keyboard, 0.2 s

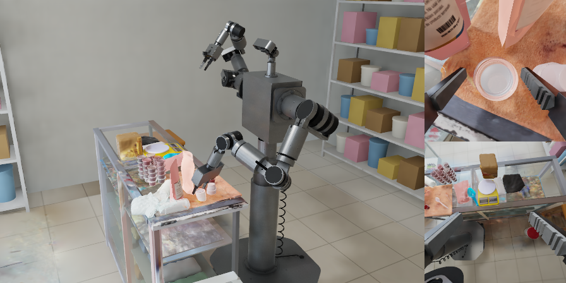R -53 394 2379, -54 82 -22, -34 3 94, 78. L -60 819 1610, -36 89 29, 63 0 77, 63. Camera 877, 0 34 94, 100 0 0

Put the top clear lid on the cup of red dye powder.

L> d1 s1 x4
